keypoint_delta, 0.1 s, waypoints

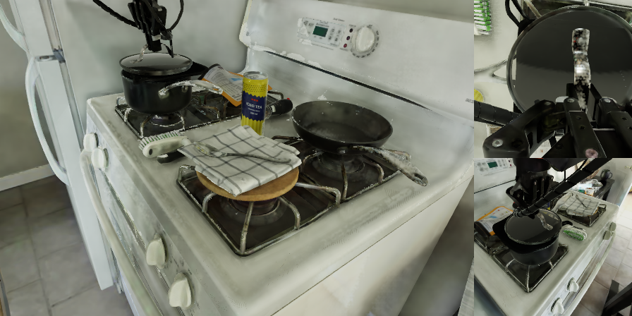R -183 165 736, 10 99 7, -64 1 77, 16. Camera 351, 2 53 85, 100 -4 0

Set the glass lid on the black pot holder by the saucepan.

R498510505494500514509499496
